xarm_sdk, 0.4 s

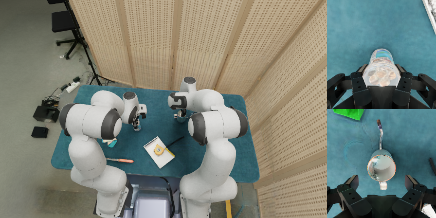R 544 -135 122, 0 4 -100, -99 -14 -1, 85. L 432 182 74, -1 -1 -100, -97 -24 1, 49. Camera -178 -43 1234, 54 3 -84, 9 -100 2
right.set_servo_cartesian([543.7, -134.9, 122.2, -179.7, 2.0, -81.9])
right.set_gripper_position(846)
left.set_servo_cartesian([432.2, 182.3, 74.2, 179.5, -0.3, -76.3])
left.set_gripper_position(491)

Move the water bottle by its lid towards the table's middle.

right.set_servo_cartesian([546.7, -146.8, 126.6, -180.2, 0.0, -79.4])
right.set_gripper_position(847)
left.set_servo_cartesian([433.8, 179.5, 69.6, 179.7, 0.2, -76.0])
left.set_gripper_position(91)
